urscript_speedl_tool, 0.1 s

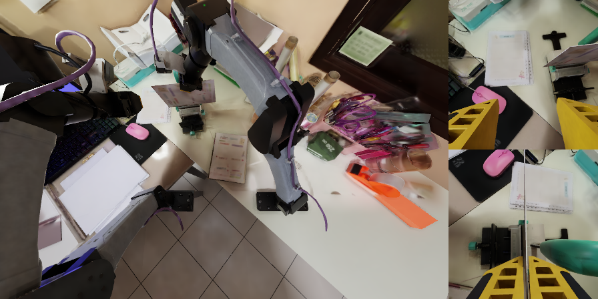R -149 361 345, -60 80 5, -14 -16 98, 1. L -303 325 253, -1 74 67, 100 -1 2, 55. Camera 561, 0 96 29, 100 0 0

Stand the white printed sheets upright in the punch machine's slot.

speedl(in_tool([-0.006, -0.006, 0.011, -0.02, 0.03, -0.01]), a=5) # right
rq_move(255) # right
speedl(in_tool([-0.003, 0.001, 0.001, 0.00, 0.00, 0.00]), a=5) # left
rq_move(105) # left
